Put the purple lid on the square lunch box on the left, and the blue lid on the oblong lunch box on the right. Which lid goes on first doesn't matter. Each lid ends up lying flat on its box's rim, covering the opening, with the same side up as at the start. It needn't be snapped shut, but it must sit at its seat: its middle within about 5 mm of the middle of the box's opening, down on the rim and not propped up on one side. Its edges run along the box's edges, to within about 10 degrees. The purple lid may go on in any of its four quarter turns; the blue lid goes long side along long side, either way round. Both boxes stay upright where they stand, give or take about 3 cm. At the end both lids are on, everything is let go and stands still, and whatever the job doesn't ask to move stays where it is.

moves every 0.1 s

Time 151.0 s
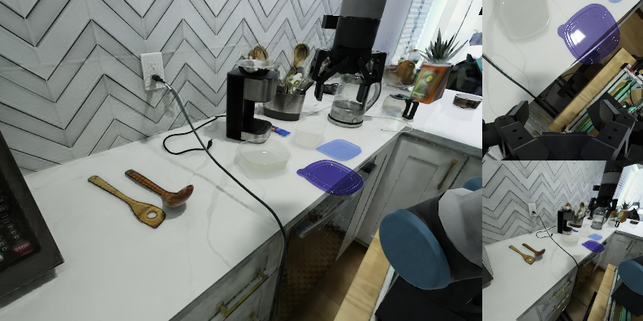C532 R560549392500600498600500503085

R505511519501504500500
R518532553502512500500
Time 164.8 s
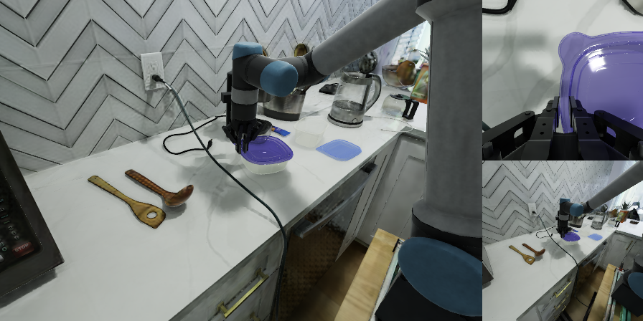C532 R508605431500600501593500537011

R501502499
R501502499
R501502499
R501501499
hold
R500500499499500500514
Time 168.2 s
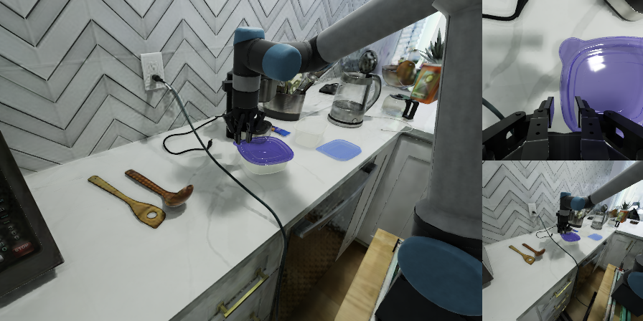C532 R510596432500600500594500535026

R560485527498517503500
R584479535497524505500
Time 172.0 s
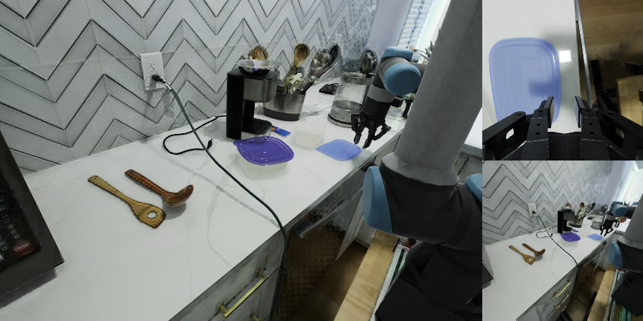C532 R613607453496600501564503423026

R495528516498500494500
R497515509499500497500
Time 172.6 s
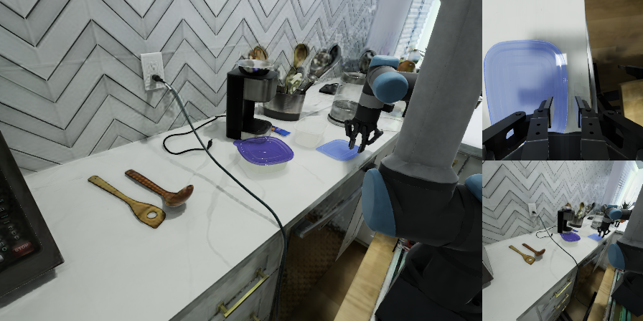C532 R612613456500600500563500423026

hold
hold
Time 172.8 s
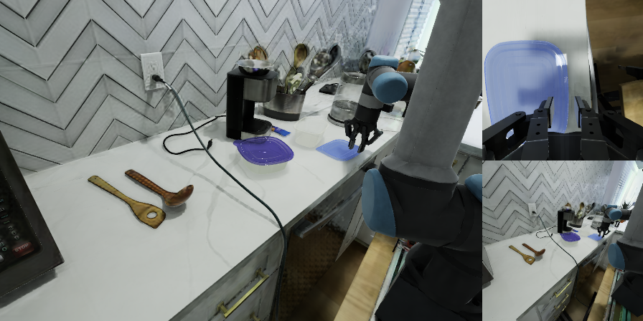C532 R612613456500600500563500423026

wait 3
R500504500
R500509500
R500512500
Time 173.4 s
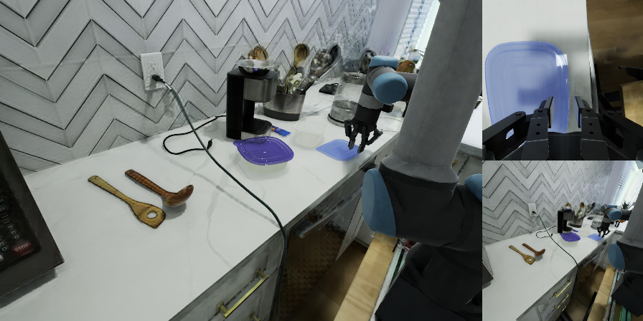C532 R612614457500600500563500423026

R500514499
R500514498
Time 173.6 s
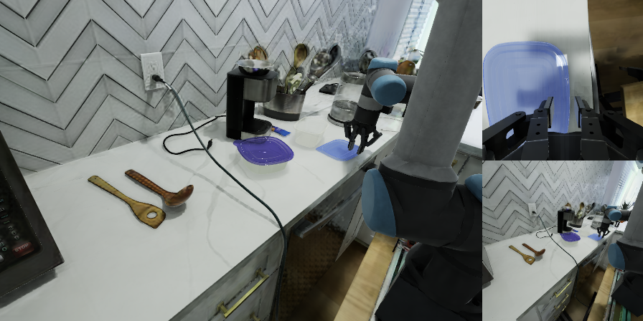C532 R612615457500600500563500423026

R500512498
R500510498
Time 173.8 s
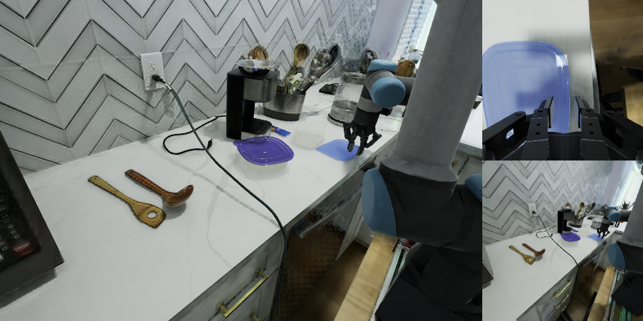C532 R612616457500600500563500423026

R500508498
R500507498
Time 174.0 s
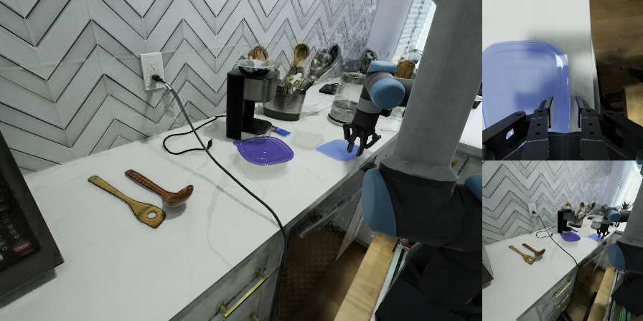C532 R612617457500600500563500423026

R500505498
R500504498
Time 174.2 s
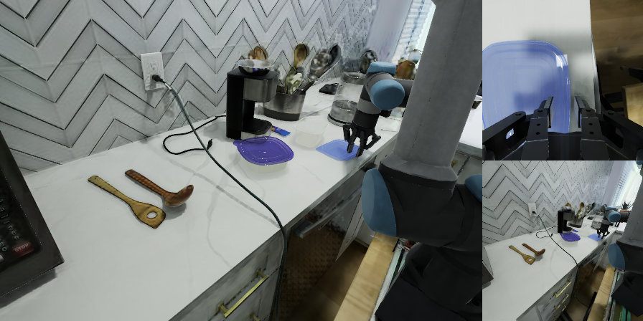C532 R612618457500600500563500423026

R500503498
R500503498500500500474
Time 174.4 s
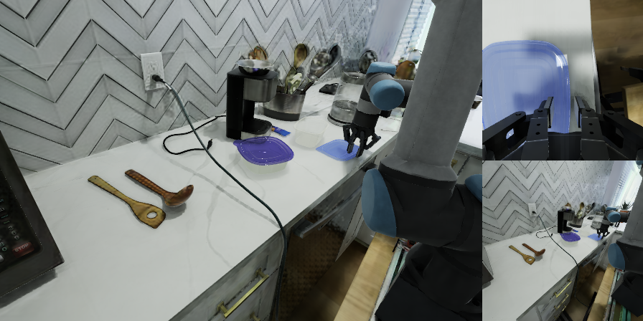C532 R612618457500600500564500423026

R500502498500500500474
R500501498500500500474
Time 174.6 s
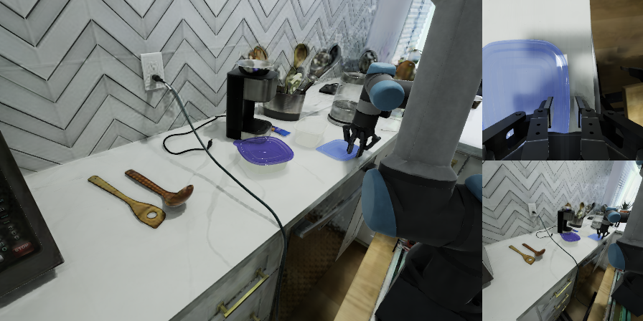C532 R612618457500600500564500423022

hold
R500500500500500500481
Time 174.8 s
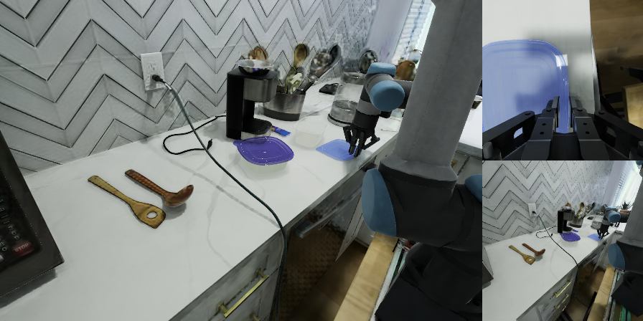C532 R612618456500600500564500423012

R500497499500500500488
R500498500500500500489
R500497500500500500489
R500498500
R500498500
R500498500
R500498500
R501495498
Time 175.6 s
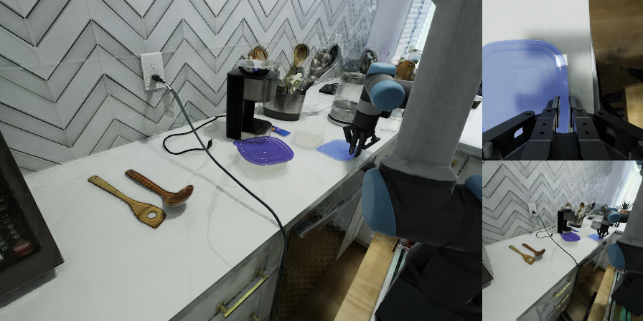C532 R612618456500600500563500423011

R503492497
R506488494
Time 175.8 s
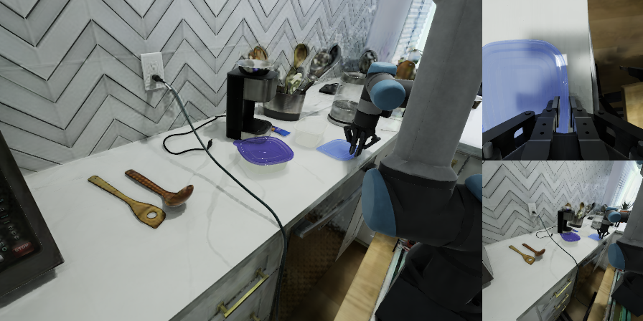C532 R612617456500600500563500423011

R509486492
R511484490
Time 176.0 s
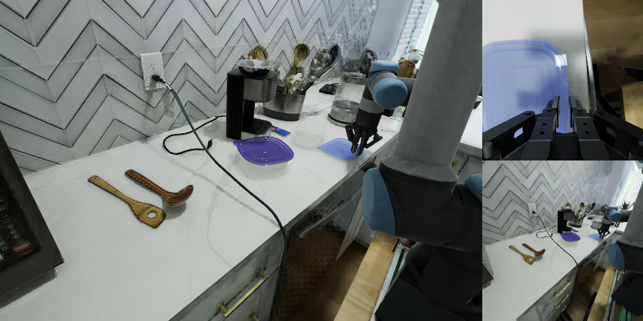C532 R613616455500600500563500423011

R512484489
R509481491
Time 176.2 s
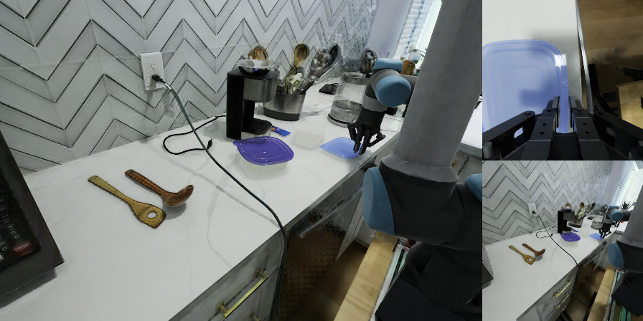C532 R615614454500600500563500423011

R506479494
R503477497
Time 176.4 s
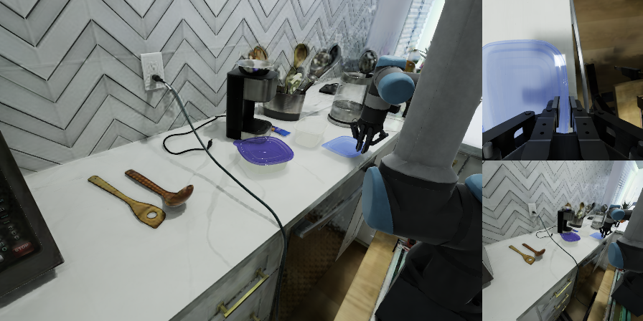C532 R616612453500600500563500423011

R502481499
R501480500
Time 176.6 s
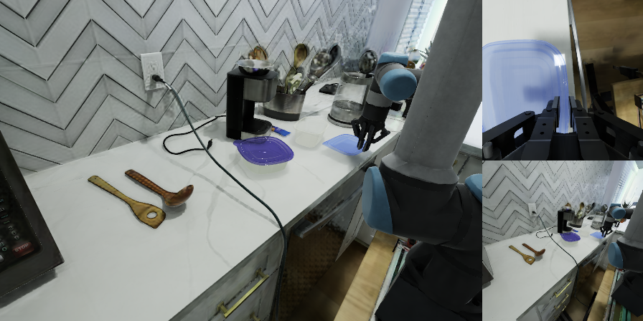C532 R616609452500600500563500423011

R501479501
R501477502
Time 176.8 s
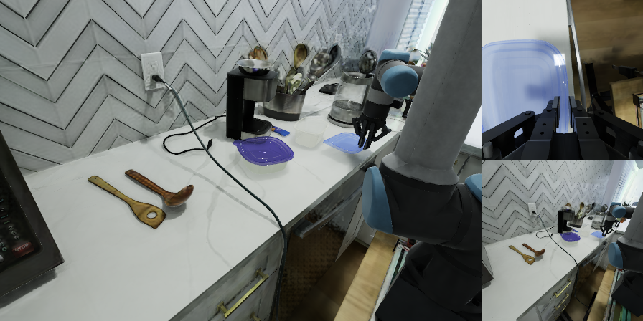C532 R616607452500600500563500423011

R501481502
R501480502
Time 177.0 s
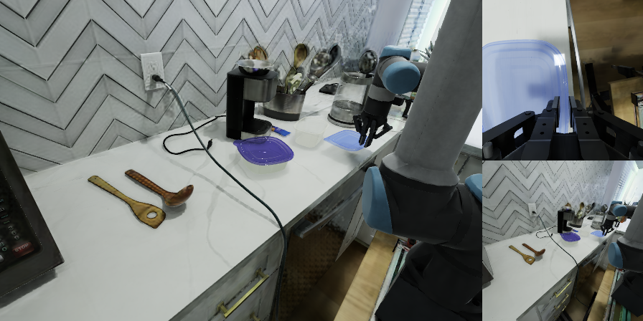C532 R616605452500600500563500423011

R500479502
R500477502
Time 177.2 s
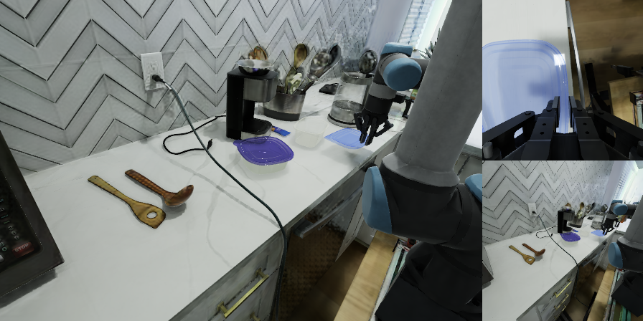C532 R616603452500600500563500423011

R500480503
R500479503
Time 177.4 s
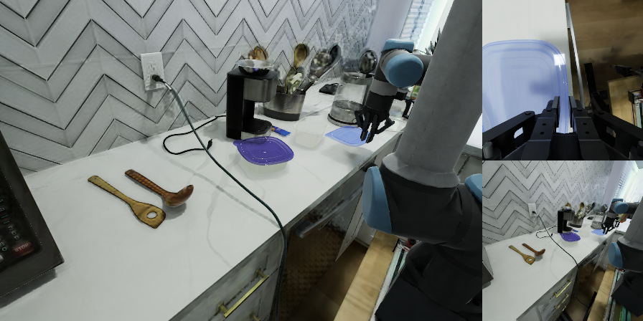C532 R616600452500600500563500423011

R500478503
R500476502
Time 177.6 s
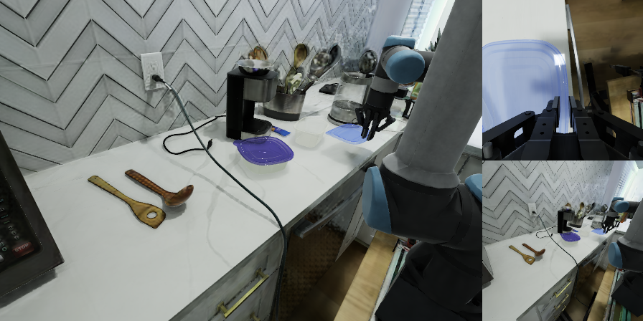C532 R616598452500600500563500423011

R500480502
R500486502
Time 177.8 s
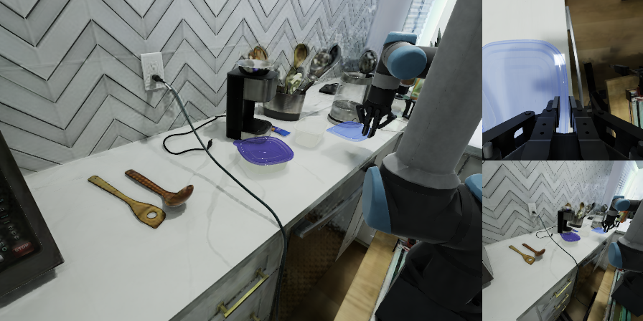C532 R616596452500600500563500423011

R500491502
R500494502
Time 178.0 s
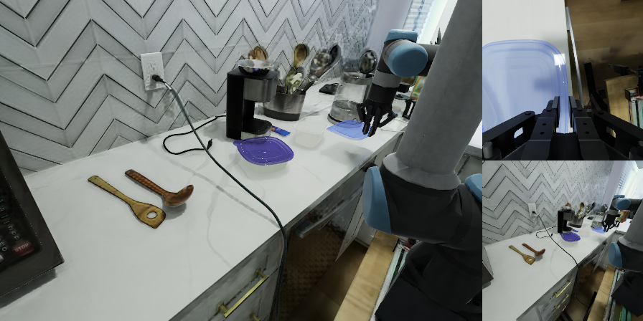C532 R616595452500600500563500423011

R500496502
R500497502
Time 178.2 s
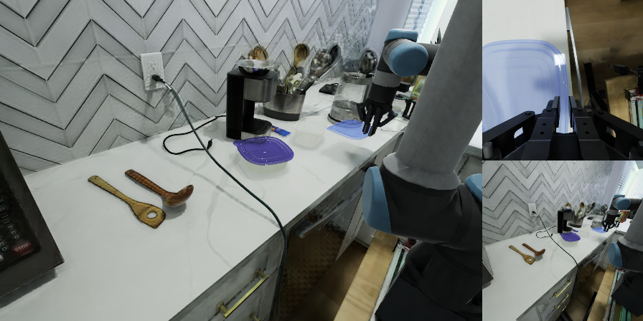C532 R616594452500600500563500423011

R500498502
R500499502
